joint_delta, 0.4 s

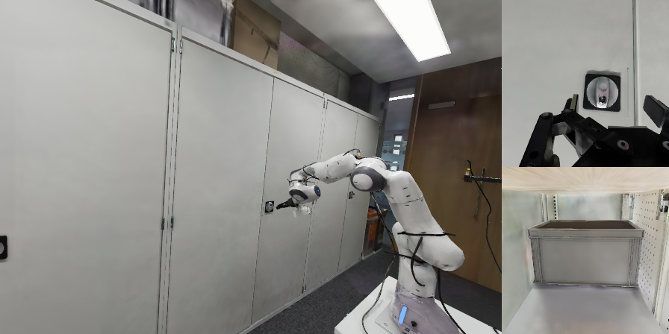R joints 47 28 -41 -104 140 179 -123, 738 41 482, 84 -4 -55, 0 100 -7, 88. Camera -156 972 854, 81 -58 -8, -57 -82 9

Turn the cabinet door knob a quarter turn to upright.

R531483465463535472472500
